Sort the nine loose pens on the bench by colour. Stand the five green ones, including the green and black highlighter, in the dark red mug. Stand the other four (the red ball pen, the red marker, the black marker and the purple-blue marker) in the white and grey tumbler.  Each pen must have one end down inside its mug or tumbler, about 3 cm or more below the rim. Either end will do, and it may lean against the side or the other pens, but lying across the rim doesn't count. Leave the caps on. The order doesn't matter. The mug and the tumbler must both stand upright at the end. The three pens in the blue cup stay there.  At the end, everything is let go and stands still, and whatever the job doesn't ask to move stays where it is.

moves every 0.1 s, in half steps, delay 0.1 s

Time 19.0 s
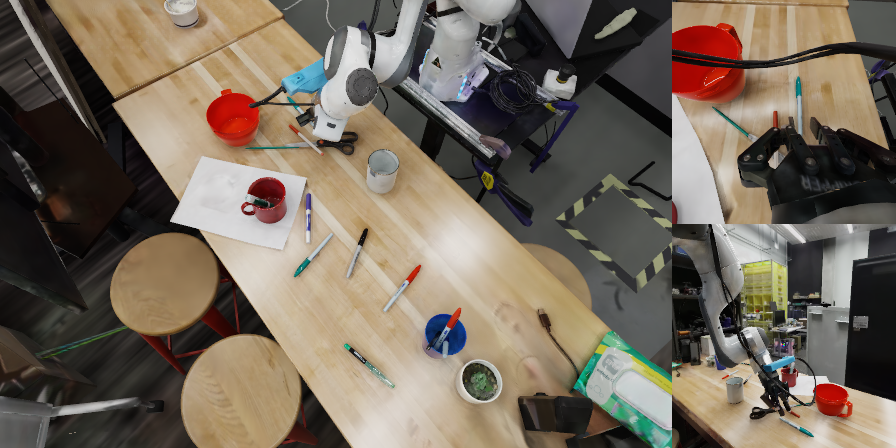C563 R477731447464581546580501561035e551590475

hold
hold
R498508508500500498505
R498518514500498498505
R495530520
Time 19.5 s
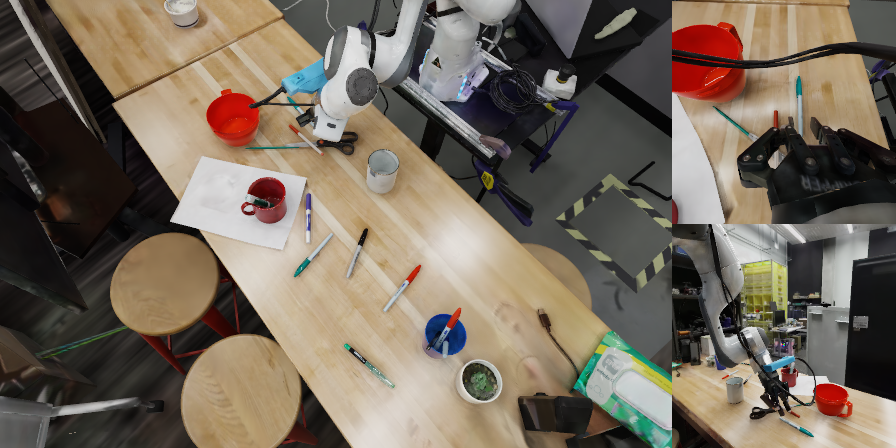C563 R477731447464581546579501561038e551590475

R493544524
R493546520
R496546514
R496540508
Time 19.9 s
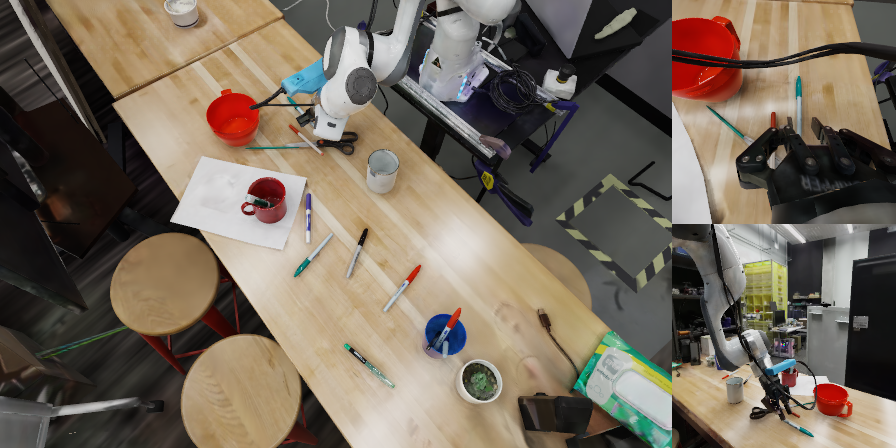C563 R476734449464581546578499563039e549590475

R496532504
R494524502
R492520500
R492516500
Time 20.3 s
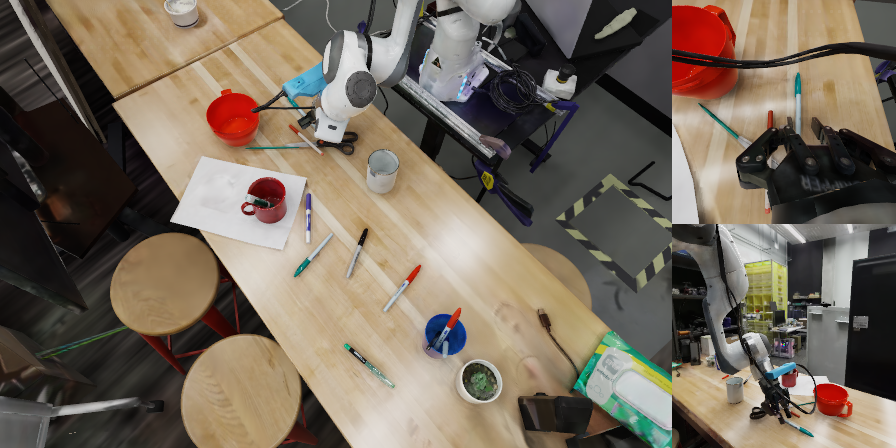C563 R477737450465582546578499563039e547591474

R492516500
R492514500500504502461
R494512500500504502461
R496508500500502500465
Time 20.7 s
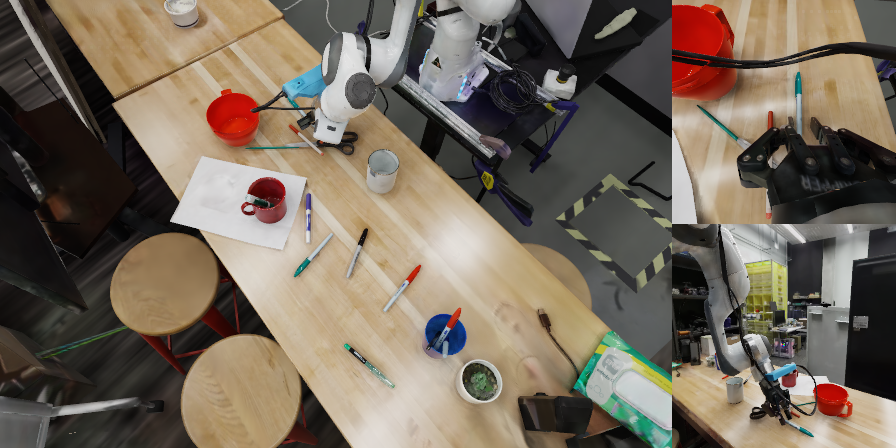C563 R477738450464581546579500562036e546592473

R498502498500500500474
R500500500500500500483
R504500502500500500492
R504500502500500500492
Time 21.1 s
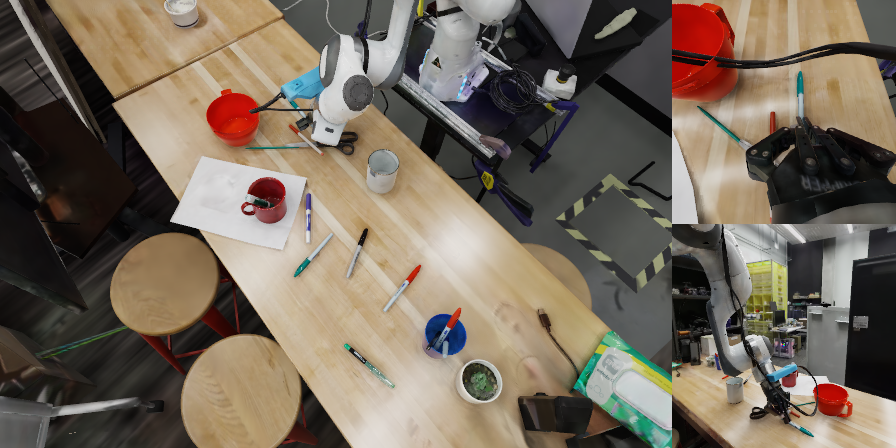C563 R475739450464581546579500561009e545592473

R504500502500500500492
R504500502
R504500502
R504500502
R504500502
R504480500
R504462498
R495434470480508501492
R488404442460514503492
R475382403436522504492
R468368381422528505492
R466364371418532503492
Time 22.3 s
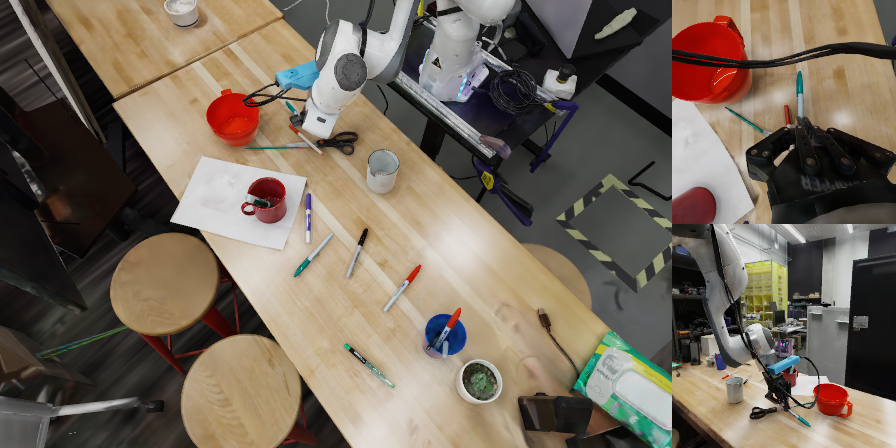C563 R473730439467589530585514551009e551589477

R468370369416534499492
R468376369420534495492
R466380371422534491492
R466384371426532488492
